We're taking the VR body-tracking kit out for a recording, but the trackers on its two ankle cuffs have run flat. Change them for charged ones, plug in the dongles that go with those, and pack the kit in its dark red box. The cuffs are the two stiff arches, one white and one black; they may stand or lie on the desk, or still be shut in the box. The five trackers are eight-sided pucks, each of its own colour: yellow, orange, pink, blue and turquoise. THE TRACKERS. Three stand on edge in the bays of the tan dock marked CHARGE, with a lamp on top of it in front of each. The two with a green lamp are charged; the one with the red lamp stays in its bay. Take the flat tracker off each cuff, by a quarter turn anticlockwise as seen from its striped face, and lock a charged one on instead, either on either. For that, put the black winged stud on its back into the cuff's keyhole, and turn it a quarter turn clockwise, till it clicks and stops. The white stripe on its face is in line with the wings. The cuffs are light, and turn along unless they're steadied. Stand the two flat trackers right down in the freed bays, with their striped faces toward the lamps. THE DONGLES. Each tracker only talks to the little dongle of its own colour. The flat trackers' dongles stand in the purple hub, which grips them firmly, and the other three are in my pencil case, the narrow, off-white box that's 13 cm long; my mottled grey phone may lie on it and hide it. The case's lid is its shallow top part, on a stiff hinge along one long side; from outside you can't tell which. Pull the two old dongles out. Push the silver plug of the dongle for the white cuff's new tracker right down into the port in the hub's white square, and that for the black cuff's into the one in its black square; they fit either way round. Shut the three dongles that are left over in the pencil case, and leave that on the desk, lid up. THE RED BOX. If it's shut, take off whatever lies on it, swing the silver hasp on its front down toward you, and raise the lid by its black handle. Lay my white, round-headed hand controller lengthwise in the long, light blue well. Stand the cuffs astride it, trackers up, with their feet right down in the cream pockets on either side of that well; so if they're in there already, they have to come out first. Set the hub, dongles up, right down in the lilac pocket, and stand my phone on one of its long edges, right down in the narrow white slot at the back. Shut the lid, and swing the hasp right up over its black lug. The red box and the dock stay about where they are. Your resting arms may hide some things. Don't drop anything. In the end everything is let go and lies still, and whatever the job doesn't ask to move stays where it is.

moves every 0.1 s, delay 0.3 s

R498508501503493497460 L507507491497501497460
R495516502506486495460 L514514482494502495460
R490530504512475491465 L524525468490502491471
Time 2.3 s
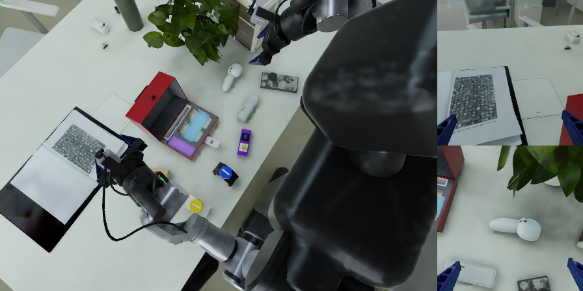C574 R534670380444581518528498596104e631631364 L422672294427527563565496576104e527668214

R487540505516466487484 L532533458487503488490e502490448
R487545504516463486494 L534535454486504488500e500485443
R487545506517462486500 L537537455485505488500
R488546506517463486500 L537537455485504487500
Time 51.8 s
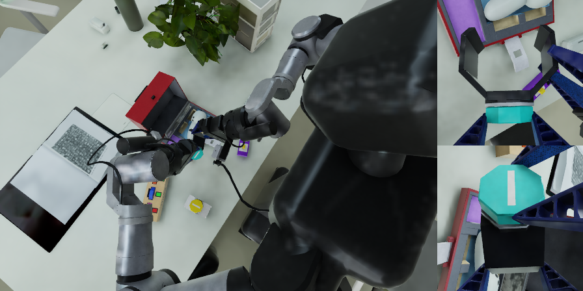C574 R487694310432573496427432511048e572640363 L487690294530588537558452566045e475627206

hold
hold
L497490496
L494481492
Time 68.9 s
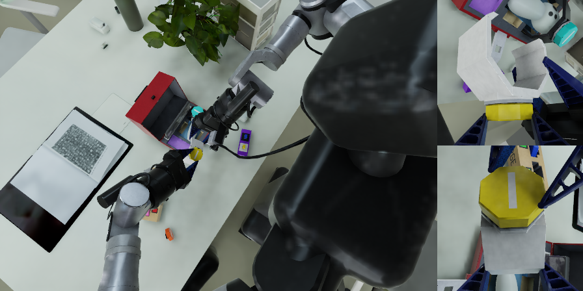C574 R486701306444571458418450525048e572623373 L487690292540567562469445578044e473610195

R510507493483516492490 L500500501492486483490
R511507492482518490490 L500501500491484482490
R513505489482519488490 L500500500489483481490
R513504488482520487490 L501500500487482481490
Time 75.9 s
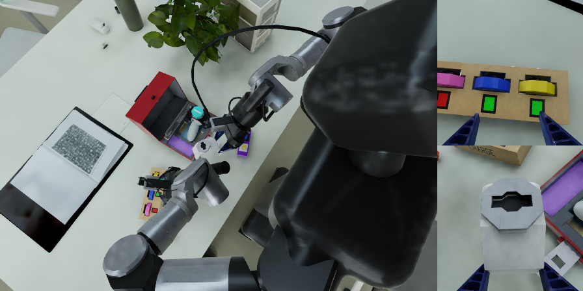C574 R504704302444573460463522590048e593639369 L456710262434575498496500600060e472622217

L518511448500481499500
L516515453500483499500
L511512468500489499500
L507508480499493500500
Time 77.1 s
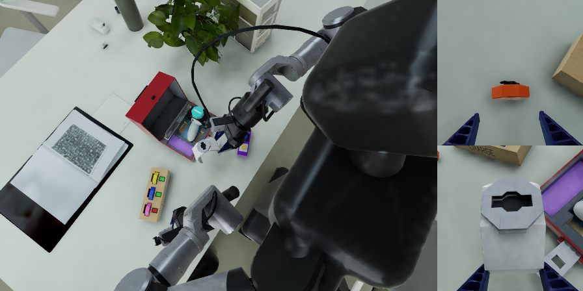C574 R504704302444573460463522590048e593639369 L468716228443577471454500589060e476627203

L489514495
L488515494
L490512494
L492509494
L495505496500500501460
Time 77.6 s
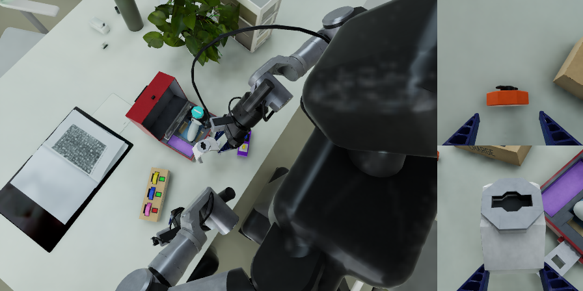C574 R504704302444573460463522590048e593639369 L465722228443577471454499589060e476627203

L498501497499500501460
L499500498499500500460
L499500499500500500460
L500500499500500500460
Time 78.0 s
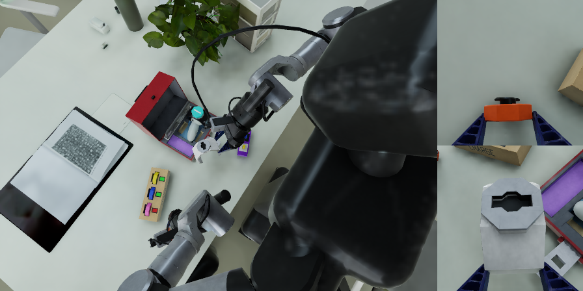C574 R504704302444573460463522590048e593639369 L463724227442577471454499589044e476628202

L500500499500500500460
hold
L500490500
L501480501500499499490
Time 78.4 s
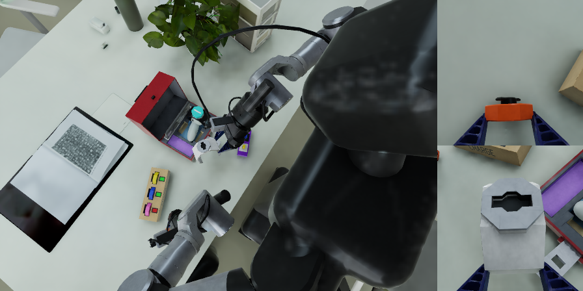C574 R504704302444573460463522590048e593639369 L463724226442576471454499589044e476626202

L506469518507495492490
L511462535513491486490
L513457549518488482490
L515456553520487480490
L514459557521486479490
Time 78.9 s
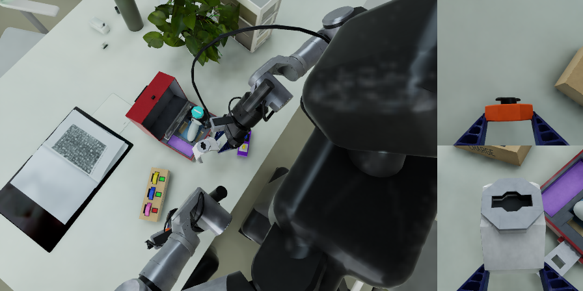C574 R504704302444573460463522590048e593639369 L466715229452583472449500586044e474620199

L516463558521485478490
L514466558521484478490
L515469558521483477490e503501493
L515473558521483476490e503510494
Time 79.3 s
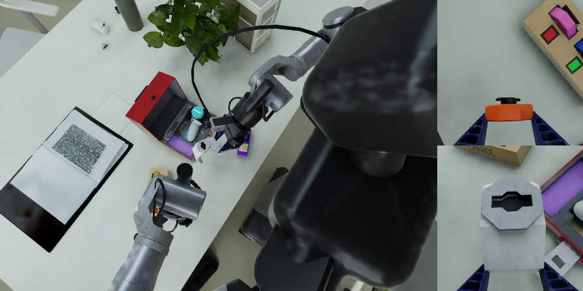C574 R504704302444573460463522590048e593639369 L475699251486599491432497573044e473606195

L518477557521483475490
L517483556521483476490
L518488555521483476490
L517498548518485477490
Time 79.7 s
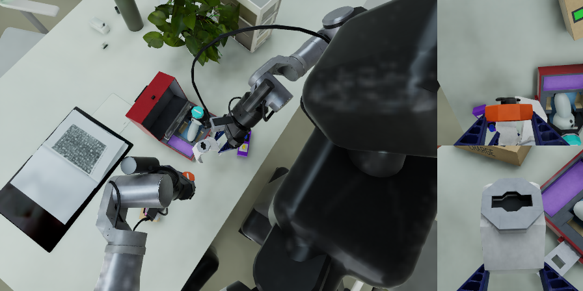C574 R504704302444573460463522590048e593639369 L483687275520595523416505554044e474606193

L515506542516487480490
L509514522509492489490
L505517505503497496490e508521499
L502510500e505511499
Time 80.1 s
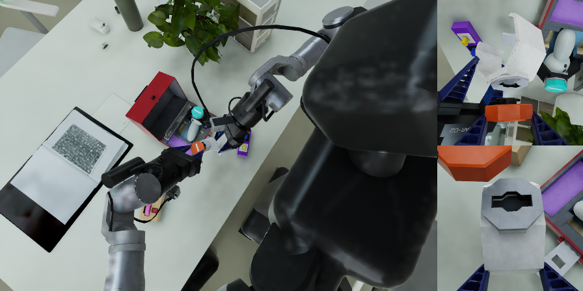C574 R504704302444573460463522590048e593639369 L490683298540572556410521538044e475617194

L501503499
hold
hold
L499501500
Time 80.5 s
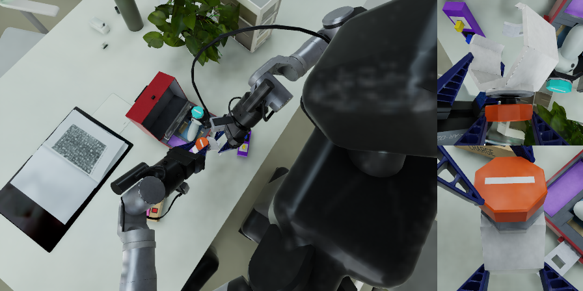C574 R504704302444573460463522590048e593639369 L493688301542566562410525535044e478625194

L499503500500499501490
L500505500
L502505500
L501505500
L501505499
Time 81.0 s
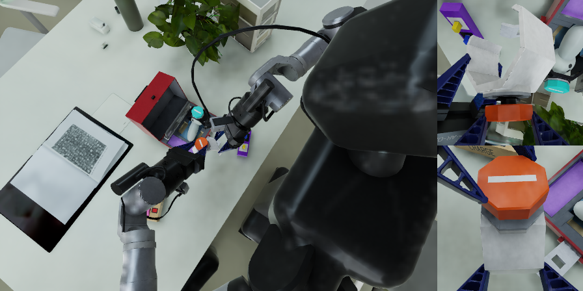C574 R504704302444573460463522590048e593639369 L492689301541567562409525534044e478625194

L500504499
L500503500
L500502500
L500502500
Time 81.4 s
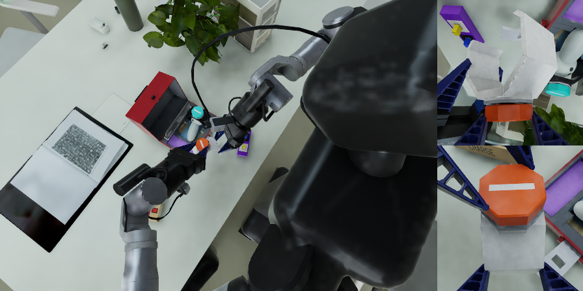C574 R504704302444573460463522590048e593639369 L493690301542566562409525534044e478626194

L500502500
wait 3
R498500502502495504490 L500501499503504502490
R496501504504491507490 L500501499507508505490
R493501507506488510490 L498501500510511507490
R492501508508485512490 L498501500512513509490
R490501510511483513490 L498501500513514512490
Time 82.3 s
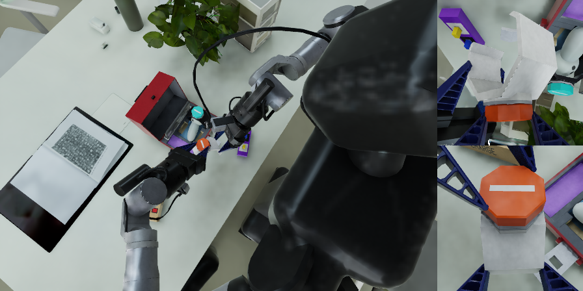C574 R504704304444571458456517588048e593637370 L493691301543565563411519541044e479628194

R488500511513482514490 L497501499514516515490
R487497511516481514490 L497500500514517517490
R487496512517480514490 L497500500514517518490
R487494510518481512490 L497500500512516519490
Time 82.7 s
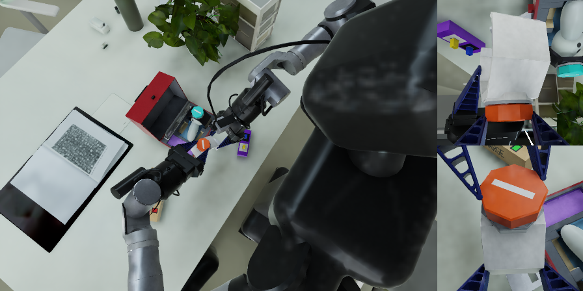C574 R501705307442567455437497578048e592633373 L493691301546561565420497560044e481632195

R487493510518482510490 L497500501511515519490
R489492507517483509490 L498499501509515519490
R490492506515486507490e488489502 L498498501507513517490
R492492503513488505490 L498498500505511514490
